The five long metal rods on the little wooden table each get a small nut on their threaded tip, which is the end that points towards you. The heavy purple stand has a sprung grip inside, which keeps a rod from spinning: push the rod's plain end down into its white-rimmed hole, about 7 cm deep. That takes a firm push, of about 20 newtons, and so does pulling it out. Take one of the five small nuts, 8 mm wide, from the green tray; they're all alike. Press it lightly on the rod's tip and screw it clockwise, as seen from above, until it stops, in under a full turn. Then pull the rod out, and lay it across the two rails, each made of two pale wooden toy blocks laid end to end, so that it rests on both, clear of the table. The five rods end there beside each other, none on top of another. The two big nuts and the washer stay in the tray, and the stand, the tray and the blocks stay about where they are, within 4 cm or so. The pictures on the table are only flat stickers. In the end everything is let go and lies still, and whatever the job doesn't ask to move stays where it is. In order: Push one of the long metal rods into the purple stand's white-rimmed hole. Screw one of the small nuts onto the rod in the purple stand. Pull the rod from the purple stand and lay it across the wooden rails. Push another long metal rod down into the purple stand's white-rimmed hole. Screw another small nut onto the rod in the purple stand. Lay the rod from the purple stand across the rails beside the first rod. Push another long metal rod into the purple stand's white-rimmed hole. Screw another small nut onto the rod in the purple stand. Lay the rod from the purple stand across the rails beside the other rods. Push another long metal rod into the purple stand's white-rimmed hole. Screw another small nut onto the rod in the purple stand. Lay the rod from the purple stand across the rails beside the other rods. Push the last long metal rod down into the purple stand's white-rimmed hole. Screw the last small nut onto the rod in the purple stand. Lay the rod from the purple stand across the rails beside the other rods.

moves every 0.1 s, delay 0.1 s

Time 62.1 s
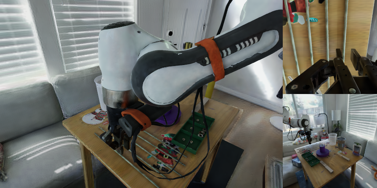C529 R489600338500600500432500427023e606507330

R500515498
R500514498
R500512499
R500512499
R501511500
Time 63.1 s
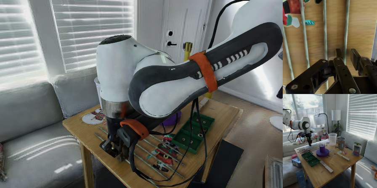C529 R489607337502600500432501427023e604508331

R502504500
R502503500
R503503500
R504503500
R504503500
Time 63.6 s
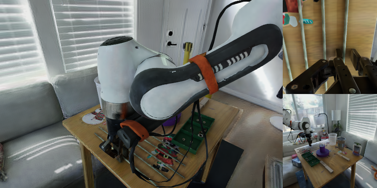C529 R488607337500600500432500427023e604508331

R504503500
R504503500
R504503500
R504503500
R504503500
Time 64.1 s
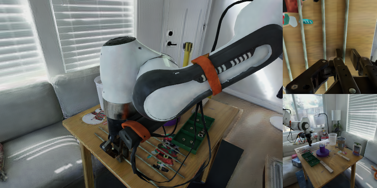C529 R488607337498600501432499426023e605508331

R504503500
R504502500499500498477
R504501500499500498477
R503501500499500498481
R500501497499500499491
R499501496
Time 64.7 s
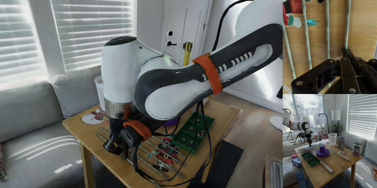C529 R490607338499600501432500427005e605507331

R499501496
R499488497
R500476498498500499496
R505461505491505499496
R508446511485510499496
R509435519480513501496
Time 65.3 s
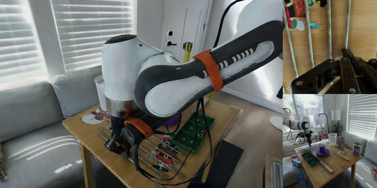C529 R492605338502600498430500429005e607507331

R510430525477514502496
R510431525476513502496
R509433523475512503496
R508435521475512503496
R507436519475512504496
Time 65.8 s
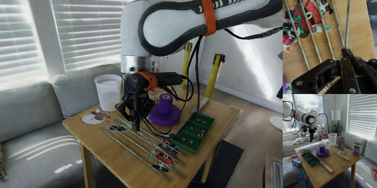C529 R499584349499595469414484452005e614504335

R507437520475512504496
R507438520476512504496
R508439521476512504496
R508440522476513504496
R508441522476514504496
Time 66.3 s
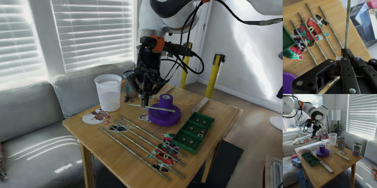C529 R505570357491584446407473474005e617503340

R508442522476514504496
R508443522476514503496
R509444522477514503496
R509445523477515503496
R510447523477515503496
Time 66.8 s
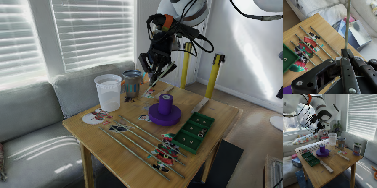C529 R511555367476563426405470505005e621503345

R511449523477515503496
R512453523477515503496
R513458523477515503496
R515462522477515503496
R516466522477515504496
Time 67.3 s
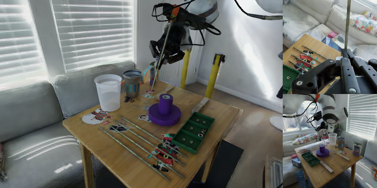C529 R515545376461543418408475531005e625503348

R516469521477515504496
R517473522477516504496
R517476522477516503496
R517478521478515503496
R515478518480514504496
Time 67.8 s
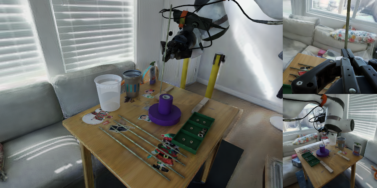C529 R521542386444519419417488555005e629502349

R512478514484511504496
R510477511487509504496
R508477509490507504496
R506476508492506504496
R504479506495504504496
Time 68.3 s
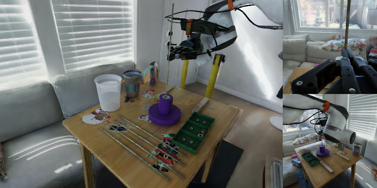C529 R525543391434505425425501566005e632501349

R502482504497503504496
R500485503499502504496
R499487503500501504496
R499485504501501505496
R498484504501501505496
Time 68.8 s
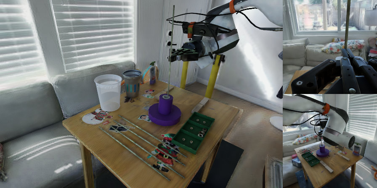C529 R526544392432502427427504568004e633501348

R498484504501501505496
R498484504501501505496
R498484504501501505496
R498484503502501505496
R499485503502500504496
R499487502502500503496
R500490502502500503496
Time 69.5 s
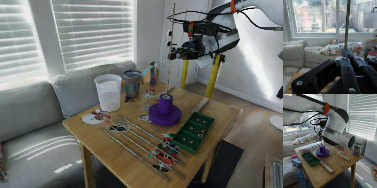C529 R526541392431500428428502569004e633500348

R499494502
R499498501
hold
R499502501
R499502501
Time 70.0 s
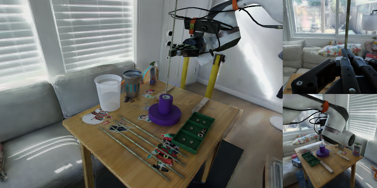C529 R526539392431500428428500569004e634500347

R499502501
R499502502
R499502502
R499502501
R500501501
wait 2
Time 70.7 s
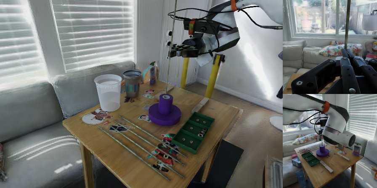C529 R526540393431500428428500569004e633500348

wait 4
R501504499
R502508499500500499496
R502512499
R502514499
R502515498
R503515497
R503515497
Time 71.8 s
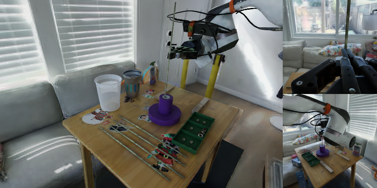C529 R526542393431499428428500569005e632501349

R503515496
R504514496
R504511496
R504509496
R504508496
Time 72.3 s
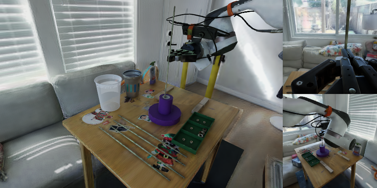C529 R525544394431499428428500569005e632501350

R504508496
R504508496
R503507496
R502504497
R501501498
hold
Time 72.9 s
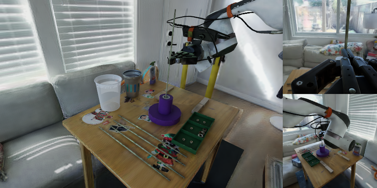C529 R526547393432499427427500568004e632501350

hold
hold
hold
hold
hold
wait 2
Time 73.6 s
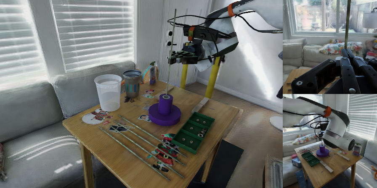C529 R526546393431500428428500569004e632501349

R499507500
R499514500
R499520500
R499524501
R499526501
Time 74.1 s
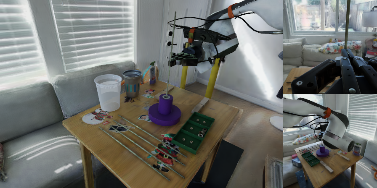C529 R527549392430501428428500570004e632501349

R499528501
R499528501
R498530501
R498532501
R498534500
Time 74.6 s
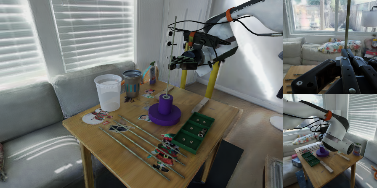C529 R527552393430500429429499570005e631502350

R498536500
R498538500
R498537500
R498536500
R498535499
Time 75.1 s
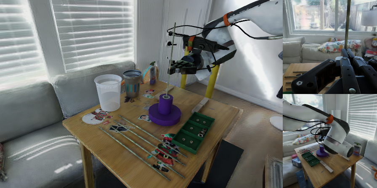C529 R527557393430500429429500570005e630502352

R498535499
R498535499
R498536499
R498537499
R498537499
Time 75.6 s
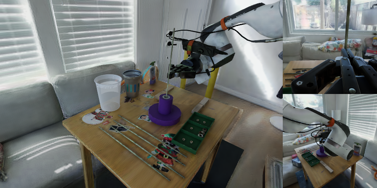C529 R527561393430500428428500570005e629503353

R498536499
R498538499
R498538499
R498538499
R499521499
R499505500
R499505500
R499505500
R499505500
R499505500
R499505500
R499505500
R499505500
R499505500
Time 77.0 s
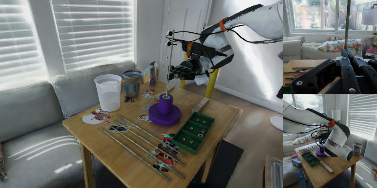C529 R527562393430500428428500570004e629504354

R499505500
R499505500
R499505500
R499505500
R499505500
R499505500
R499502500500499499528
R499500500500499499528
R499499501499500499525
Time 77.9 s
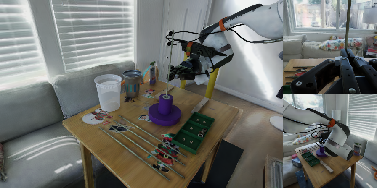C529 R527564392432502427427501568017e629504354

R498492504499501501515
R506489512502499502506
R514488519505497502500
R519489517511493503500
R521490511516489504500
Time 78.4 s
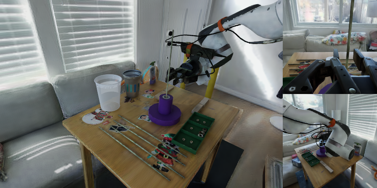C529 R529566393434507425425500566032e628504355

R520493504519486505500
R519494498520484505500
R518495495521483505500
R516495493521483505500
R516494491521483505500
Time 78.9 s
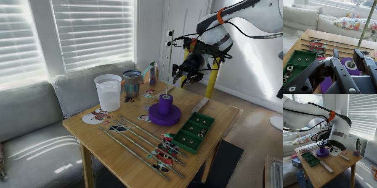C529 R538570394450531419413485548032e628504355

R516493489521483505500
R516493489522483505500
R516494489522484505500
R515496488523484505500
R515497487522484505500
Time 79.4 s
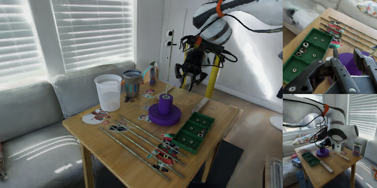C529 R545574392467552421406477524032e629503351

R515499486522484505500
R515502484522484505500
R516505482521484505500
R517506480521484505500
R518508479521483505500
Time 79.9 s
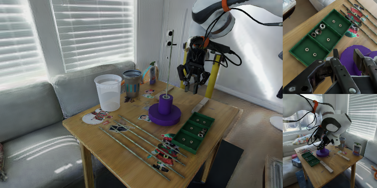C529 R550578391483574435403475496032e632499343

R519510478521483505500
R520512478521483505500
R520514477521483504500
R521516477521483504500
R522517477521483504500
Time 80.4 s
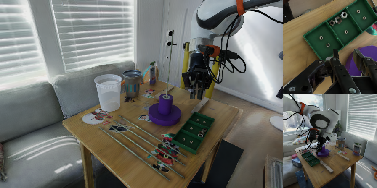C529 R557585389496591460408481466032e640496332

R522519478521483504500
R523520478521483503500
R522519479519485503500
R520518480517487503500
R518515483514489503500
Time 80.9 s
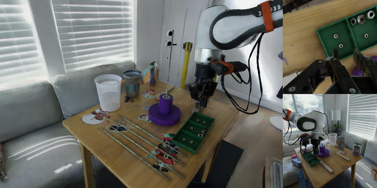C529 R561592386501599484416492446032e648495321

R515510486509492502500
R512508488506494502500
R509508490504495502500
R507508491503496502500
R507509491503496502500
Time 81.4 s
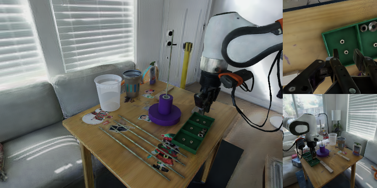C529 R564596384502600496421499438032e654495315

R507509492503496502500
R507508492502497502500
R507505492
R506501492
R506499492
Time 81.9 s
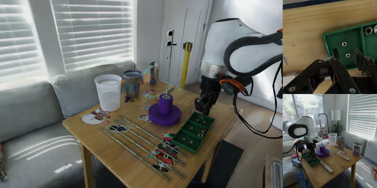C529 R564600384501600500423501436032e654495315

R505498492
R505498492
R505499492
R505499493
R504499494
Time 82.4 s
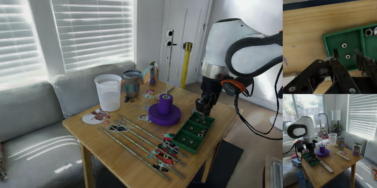C529 R565600383501600501424501435032e655495313

R502499496
hold
hold
hold
hold
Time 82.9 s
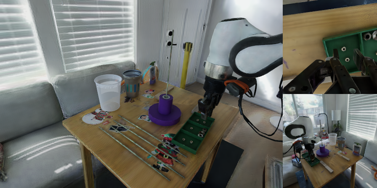C529 R566599382499600500424500435032e657496312

hold
hold
hold
hold
hold
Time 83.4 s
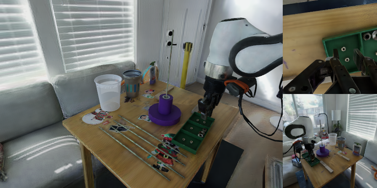C529 R566599382499600500424500435032e657496311

hold
hold
hold
R498499501
R498499501
